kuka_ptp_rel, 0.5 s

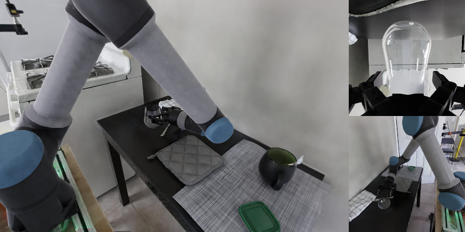R joints -204 -55 106 -67 -36 13, 485 149 95, -18 97 -16, -98 -18 0, 85. Camera 98 -436 509, 55 65 -53, 77 -64 2

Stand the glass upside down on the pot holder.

PTP_REL {A1 1.00, A2 0.03, A3 0.39, A4 0.12, A5 1.01, A6 -0.62}
GRIP(76.6)
